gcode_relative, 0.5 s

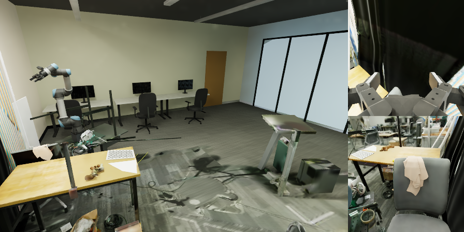R 433 136 823, 87 -4 -48, 2 -99 13, 85. Camera 1218 2457 1076, -80 -50 -33, -53 85 0

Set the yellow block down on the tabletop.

G91 G1 X-0.5 Y0.3 Z0.8 A0.1 B0.1 C0.0 S84.9
